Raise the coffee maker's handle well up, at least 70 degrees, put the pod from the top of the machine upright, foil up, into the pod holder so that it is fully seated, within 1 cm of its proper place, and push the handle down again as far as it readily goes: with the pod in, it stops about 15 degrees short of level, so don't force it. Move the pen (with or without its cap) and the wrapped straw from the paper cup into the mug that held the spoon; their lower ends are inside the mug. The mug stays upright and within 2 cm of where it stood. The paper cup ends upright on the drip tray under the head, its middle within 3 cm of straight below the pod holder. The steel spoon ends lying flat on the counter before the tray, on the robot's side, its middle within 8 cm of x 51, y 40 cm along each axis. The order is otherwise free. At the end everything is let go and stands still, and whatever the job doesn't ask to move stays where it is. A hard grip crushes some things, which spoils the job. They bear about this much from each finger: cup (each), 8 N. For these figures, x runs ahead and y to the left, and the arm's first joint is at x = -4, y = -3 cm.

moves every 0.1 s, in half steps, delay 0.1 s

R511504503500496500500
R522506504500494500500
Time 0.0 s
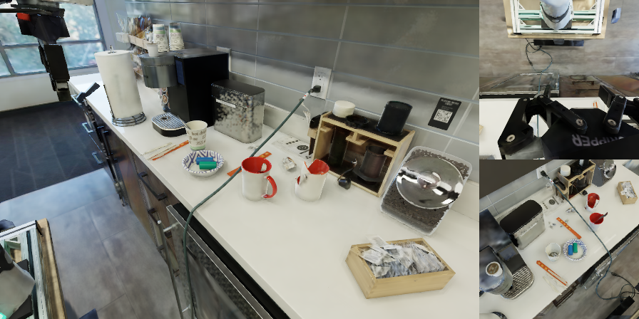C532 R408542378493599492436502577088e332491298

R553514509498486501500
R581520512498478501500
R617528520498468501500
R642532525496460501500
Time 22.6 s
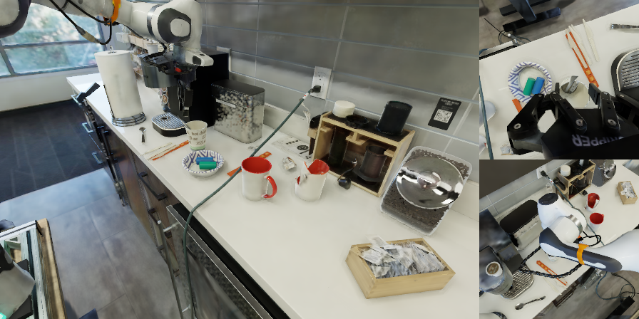C532 R451583461487599492462502592052e391496369

R487524498506506498483
R490524501506506498492
R492518502506504498500
R495518504506504498500
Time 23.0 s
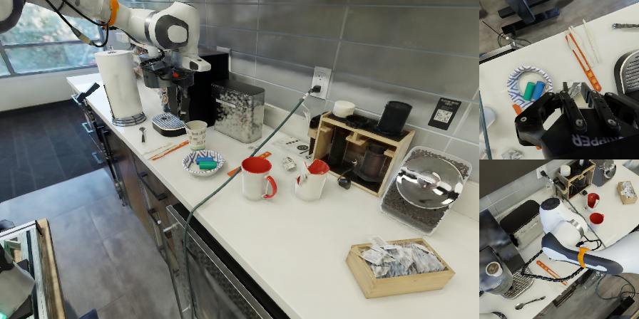C532 R449586460487599492464503593030e391495368

R495516504506504498500
R495518506506504500500
R495518506506504500500
R495518506506502500500
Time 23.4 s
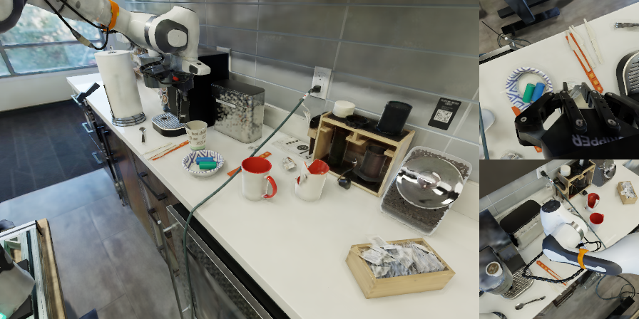C532 R449589459487599492464503593030e390495368

R496512508506502500500
R497508509506502500500
R497504511506502498500
R497504511508502498500
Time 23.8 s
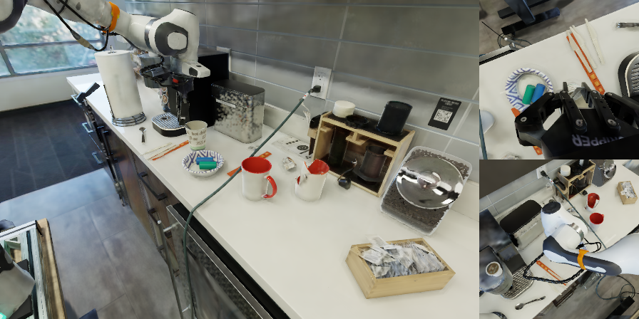C532 R449590459486599492465503593030e390495368

R497504511508502498500
R499504509506502500500
R497500505
R495498504
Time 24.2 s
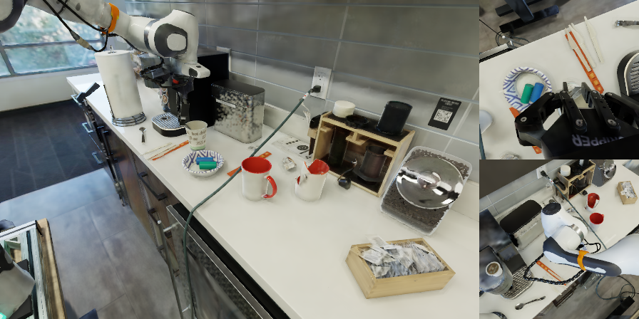C532 R449591460487599493465502593030e390495368

R497498503
hold
hold
hold
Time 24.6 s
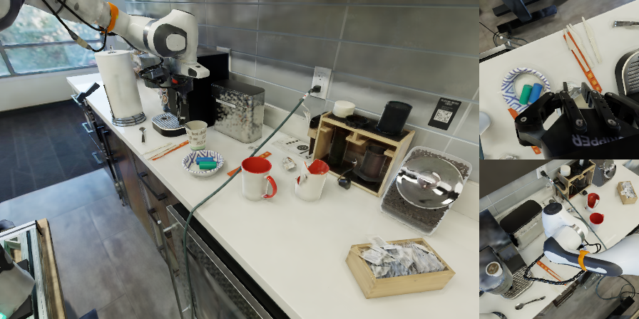C532 R448590460487599495465500594030e390495368

hold
hold
R502500499500500500470
R500500500500500500470
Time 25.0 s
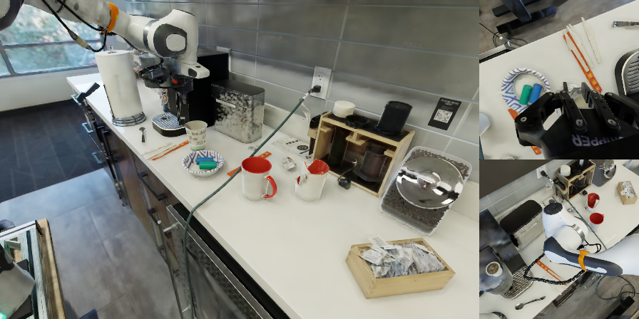C532 R448590460487599495465500594029e390495368

R500500500500500500473
R500500500500500500483
R500500500500500500488
R500500500500500500488
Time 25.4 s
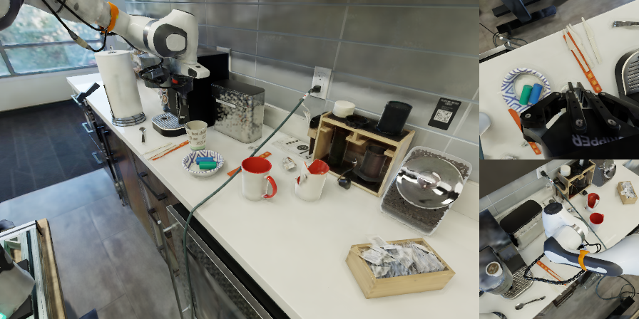C532 R448590460487599495465500594013e390495367

R500500500500500500488
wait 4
R495486497501500497490
R490472495
R483456493503500495490
R478446490503500495490
R472426486504500492490
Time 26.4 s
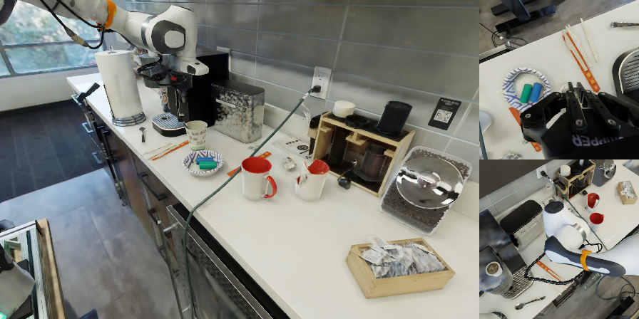C532 R448587460487599497466499594012e389493366

R471410480503500491490
R467396475505500490490
R467390468503500489490
R471388461501502489490
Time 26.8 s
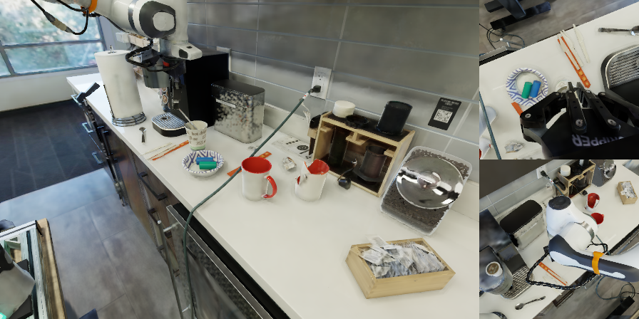C532 R445574460491600503466494594012e385488359

R475390455501506489490
R507414437498524494490
R538440419498540501490
R569468405496554508490
